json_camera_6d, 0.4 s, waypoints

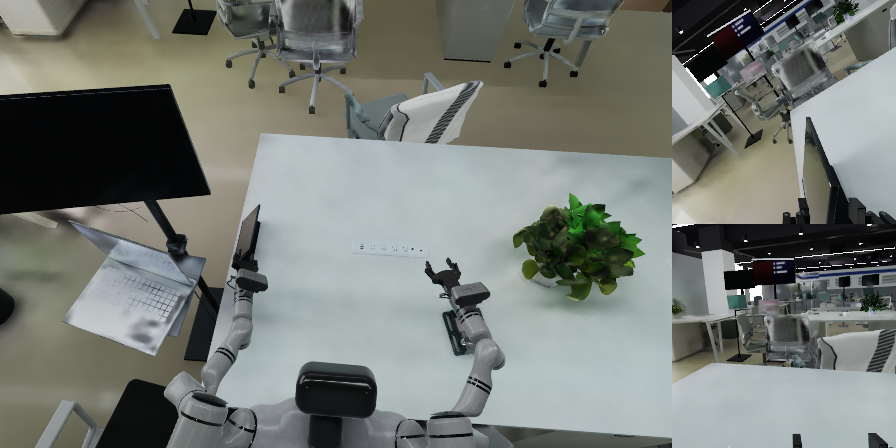R 321 126 1238, -22 -64 73, 98 -15 17, 64. L -310 110 1363, -14 -64 76, 82 35 44, 42. Camera 1321, 3 -56 -83
{"right": {"position": [0.321, 0.126, 1.238], "rotation": [-0.001, -0.753, -0.659, 0.975, -0.147, 0.166], "gripper": 0.064}, "left": {"position": [-0.310, 0.110, 1.363], "rotation": [0.552, -0.685, -0.476, 0.823, 0.354, 0.444], "gripper": 0.042}}

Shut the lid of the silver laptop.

{"right": {"position": [0.321, 0.126, 1.238], "rotation": [-0.001, -0.753, -0.659, 0.975, -0.147, 0.166], "gripper": 0.064}, "left": {"position": [-0.356, 0.150, 1.295], "rotation": [0.227, -0.813, -0.537, 0.902, -0.033, 0.431], "gripper": 0.047}}
